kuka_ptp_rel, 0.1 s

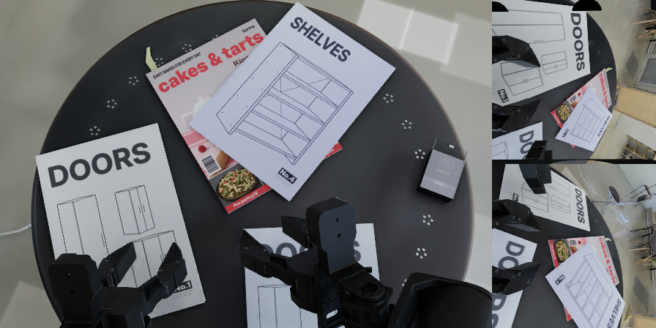R joints -39 -50 68 -122 -88 31 -31, 386 15 61, 39 58 -71, 61 -74 -28, 61. L joints 39 29 -12 -148 55 29 54, 313 165 59, 71 0 -71, 22 -95 22, 60. Camera 197 -8 941, 30 9 -95, 27 -96 0

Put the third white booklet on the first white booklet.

R: PTP_REL {A1 0.96, A2 -4.60, A3 -0.76, A4 -2.18, A5 -1.23, A6 -0.74, A7 0.64}
R: GRIP(59.8)
L: PTP_REL {A1 -2.84, A2 -2.66, A3 -3.54, A4 0.59, A5 0.12, A6 2.20, A7 2.63}
